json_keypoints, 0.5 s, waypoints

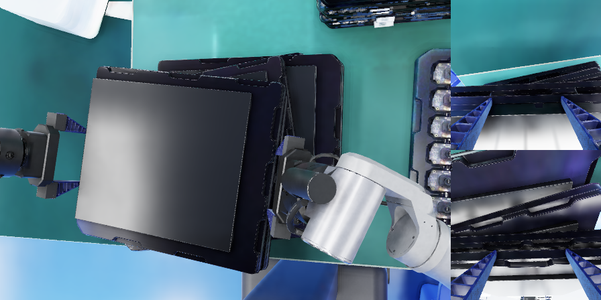R 270 -40 134, 5 43 -90, -99 14 1, 103. L 312 373 139, -3 -24 -97, 99 -14 0, 103. Camera 309 -203 924, 2 31 -95, 1 -95 -31
{"right": {"points": [264.3, -91.2, 241.9, 331.1, -48.2, 132.9, 208.9, -31.3, 134.5]}, "left": {"points": [316.1, 401.3, 255.6, 373.4, 364.3, 139.2, 251.2, 381.1, 139.1]}}

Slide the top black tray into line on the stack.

{"right": {"points": [267.8, -91.7, 245.2, 335.2, -44.9, 138.1, 212.7, -30.2, 138.5]}, "left": {"points": [307.6, 393.2, 256.1, 365.2, 355.3, 140.1, 242.7, 370.0, 140.0]}}
